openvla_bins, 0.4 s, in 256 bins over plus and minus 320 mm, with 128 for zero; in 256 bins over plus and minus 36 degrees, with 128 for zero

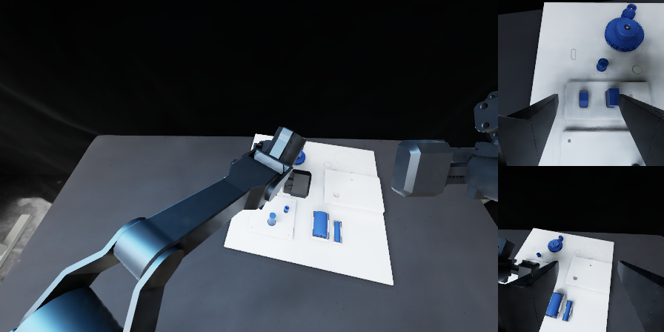R 263 -17 308, 0 -28 96, 100 -1 0, 61. L 56 29 568, 14 -1 99, 98 16 -14, 62. Camera 537, -2 -58 -81

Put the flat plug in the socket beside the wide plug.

128 128 128 128 128 128 180 122 124 124 130 128 126 181
